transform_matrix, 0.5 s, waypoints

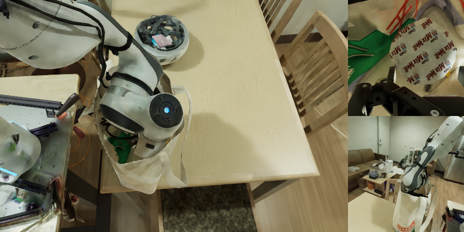R 412 37 102, -19 27 -94, 89 46 -4, 88. Camera 479 -295 852, 2 47 -88, 100 -6 -1
matrix: -0.422 0.888 -0.185 0.412 0.846 0.459 0.271 0.037 0.326 -0.042 -0.944 0.102; gripper: 0.088

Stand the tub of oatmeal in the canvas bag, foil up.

matrix: -0.198 0.970 -0.141 0.400 0.929 0.232 0.288 0.028 0.312 -0.074 -0.947 0.310
